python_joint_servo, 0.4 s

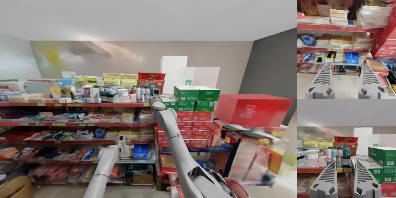R joints -44 11 -23 -112 1 -49 -27, 638 -31 145, 100 0 0, 0 -100 0, 75. L joints 67 -1 -1 -101 -1 54 1, 535 229 -324, 77 0 -64, 2 -100 3, 118. Base. Camera -119 23 335, 96 0 -28, 0 -100 0
right.servo_j([-0.769, 0.190, -0.408, -1.947, 0.026, -0.863, -0.463])
right.gripper.move(0.075)
left.servo_j([1.165, -0.017, -0.016, -1.764, -0.019, 0.939, 0.016])
left.gripper.move(0.118)
base.move(0.000, 0.000, 0.000)

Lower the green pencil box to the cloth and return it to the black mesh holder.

base.move(0.019, 0.000, 0.000)
